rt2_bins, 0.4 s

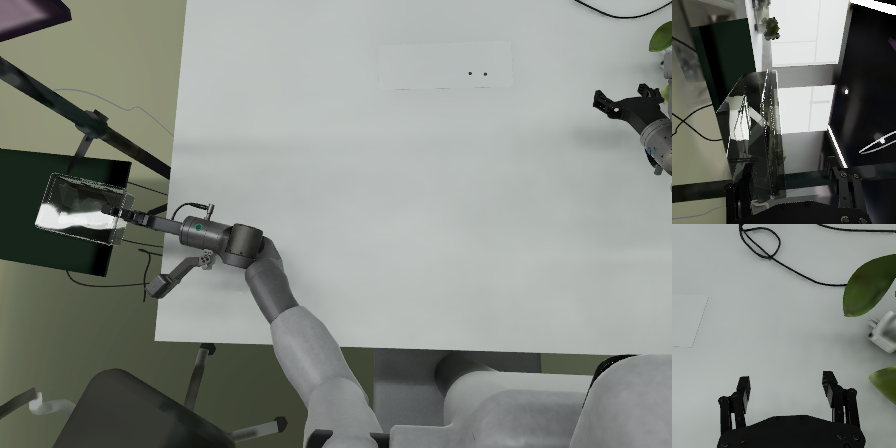R 576 -242 109, 80 10 -59, 13 -99 1, 72. L 332 710 155, 23 97 4, -4 -4 100, 71. Camera 143 191 991, 20 11 -97, 2 -99 -11

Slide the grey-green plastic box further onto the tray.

0 128 128 128 128 128 128 0 135 165 129 128 128 128 0
